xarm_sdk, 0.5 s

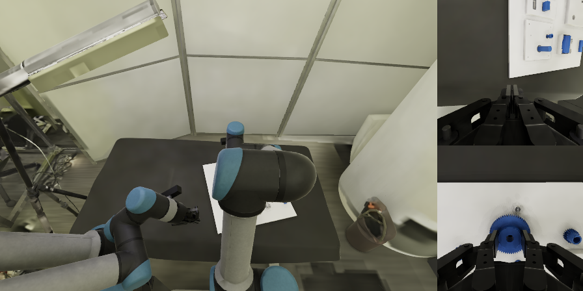R 559 -145 48, 0 0 -100, 22 -98 0, 31. L 232 18 153, 12 -52 -85, 19 -83 53, 1. Camera -89 -55 959, 66 -2 -75, -1 -100 2
right.set_servo_cartesian([558.7, -145.4, 48.3, -179.8, 0.1, 12.5])
right.set_gripper_position(307)
left.set_servo_cartesian([231.9, 17.9, 153.0, 147.9, -0.2, 13.0])
left.set_gripper_position(11)

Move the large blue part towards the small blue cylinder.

right.set_servo_cartesian([559.4, -145.5, 40.2, -179.8, 0.1, 12.5])
right.set_gripper_position(4)
left.set_servo_cartesian([231.9, 18.1, 152.8, 147.9, -0.1, 13.0])
left.set_gripper_position(0)
